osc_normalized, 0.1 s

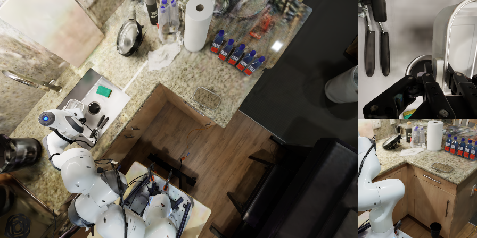R 239 794 147, -3 30 -95, -10 95 30, 19. Camera 503 132 1082, 8 6 -99, 51 -86 -1

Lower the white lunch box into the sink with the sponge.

[-0.003, -0.009, -0.110, 0.000, 0.000, 0.000, 1.00]
